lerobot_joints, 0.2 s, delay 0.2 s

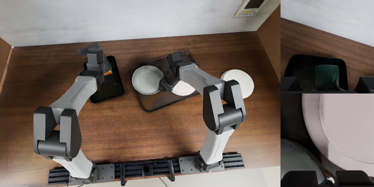R joints 11 119 80 -38 -9 59, 385 -110 20, 18 19 -97, -71 -66 -26, 4. L joints -11 111 74 -2 -15 -24, 506 181 106, 79 11 -60, 26 -95 16, 35. Camera 69 21 787, 37 -3 -93, -9 -100 -1
{"right_j1.pos": 10.7, "right_j2.pos": 119.2, "right_j3.pos": 79.8, "right_j4.pos": -38.2, "right_j5.pos": -8.6, "right_j6.pos": 59.0, "right_grip.pos": 5, "left_j1.pos": -10.6, "left_j2.pos": 110.5, "left_j3.pos": 74.2, "left_j4.pos": -2.4, "left_j5.pos": -14.6, "left_j6.pos": -23.5, "left_grip.pos": 47}

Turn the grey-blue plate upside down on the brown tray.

{"right_j1.pos": 10.7, "right_j2.pos": 119.2, "right_j3.pos": 79.8, "right_j4.pos": -38.2, "right_j5.pos": -8.6, "right_j6.pos": 59.0, "right_grip.pos": 1, "left_j1.pos": -9.1, "left_j2.pos": 110.1, "left_j3.pos": 75.4, "left_j4.pos": -6.2, "left_j5.pos": -18.8, "left_j6.pos": -27.3, "left_grip.pos": 40}
